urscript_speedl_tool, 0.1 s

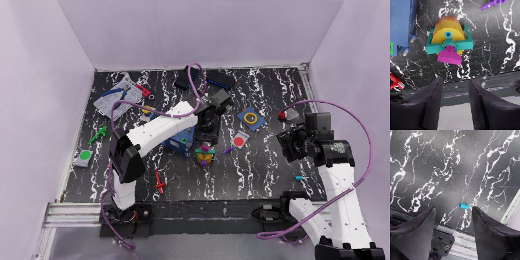R 326 762 359, -11 83 55, 89 -17 43, 47. L 32 784 399, 10 97 21, 98 -6 -17, 31. Camera 962, -1 87 50, 100 1 0

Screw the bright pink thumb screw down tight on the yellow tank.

speedl(in_tool([-0.056, -0.027, 0.007, -0.07, -0.24, -0.66]), a=5) # right
rq_move(115) # right
speedl(in_tool([-0.008, 0.002, 0.009, 0.04, -0.08, -0.67]), a=5) # left
rq_move(165) # left
